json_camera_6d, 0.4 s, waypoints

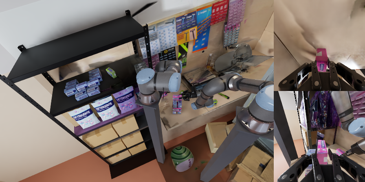R 474 59 1464, -89 17 43, 17 -74 64, 44. L 386 18 1793, -31 74 59, 28 67 -69, 37. Camera 1428, -19 -67 -72
{"right": {"position": [0.474, 0.059, 1.464], "rotation": [-0.429, -0.646, -0.631, 0.174, -0.745, 0.644], "gripper": 0.044}, "left": {"position": [0.386, 0.018, 1.793], "rotation": [0.909, 0.043, 0.414, 0.282, 0.667, -0.689], "gripper": 0.037}}

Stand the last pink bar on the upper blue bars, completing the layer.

{"right": {"position": [0.467, 0.024, 1.427], "rotation": [-0.442, -0.642, -0.626, 0.172, -0.746, 0.644], "gripper": 0.046}, "left": {"position": [0.372, -0.005, 1.742], "rotation": [0.909, 0.048, 0.413, 0.279, 0.665, -0.692], "gripper": 0.000}}
